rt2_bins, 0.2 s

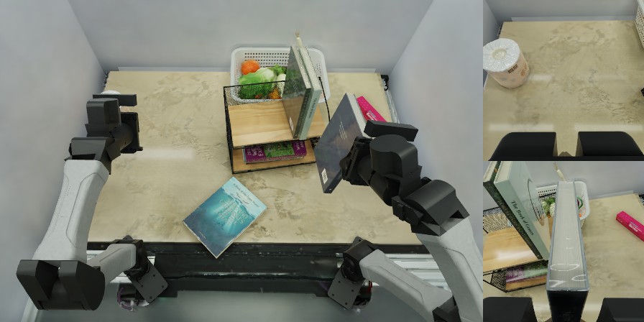R 192 -232 296, 82 12 -56, 1 -98 -18, 17. L 295 309 216, 73 1 -69, 1 -100 -1, 0. Camera -158 14 939, 49 0 -87, 1 -100 1

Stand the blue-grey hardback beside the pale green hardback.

0 130 133 132 112 115 148 255 128 128 128 128 128 128 255
